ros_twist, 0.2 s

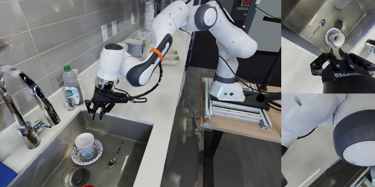R 591 568 216, 24 23 -94, 67 66 33, 32. Camera 214 1039 742, 26 -78 -57, -95 -32 0

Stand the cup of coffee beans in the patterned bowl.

twist: {linear: {x: -0.001, y: 0.004, z: -0.007}, angular: {x: -0.01, y: 0.01, z: 0.00}}
gripper: {position: 0.032}
